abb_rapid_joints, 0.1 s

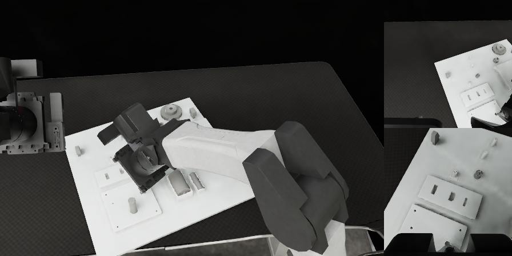R joints 43 118 88 -27 0 0, 353 81 42, 40 38 -83, 69 -72 0, 10. L joints 1 73 71 -41 1 1, 341 255 213, 74 0 -68, -1 -100 0, 74. Camera -114 1 711, 69 -4 -72, -6 -100 0
T_ROB_R: MoveAbsJ [43.3,117.8,87.9,-26.5,-0.4,-0.4], vmax, fine, tool0;
T_ROB_R: g_MoveTo 9.6;
T_ROB_L: MoveAbsJ [0.9,73.2,71.3,-40.6,0.6,1.1], vmax, fine, tool0;
T_ROB_L: g_MoveTo 74.0;

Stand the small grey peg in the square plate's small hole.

T_ROB_R: MoveAbsJ [43.6,116.5,87.8,-26.0,-0.4,0.1], vmax, fine, tool0;
T_ROB_R: g_MoveTo 0.0;
